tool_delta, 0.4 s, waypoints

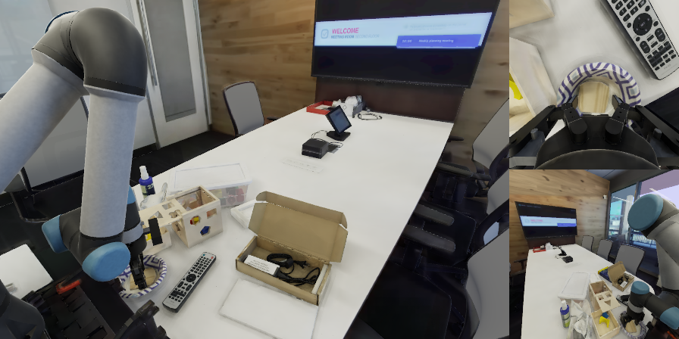R -349 627 545, 0 100 -1, 43 -1 -90, 70. Camera 650, -1 46 89, 100 2 0

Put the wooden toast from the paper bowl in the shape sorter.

R500504504500500500499
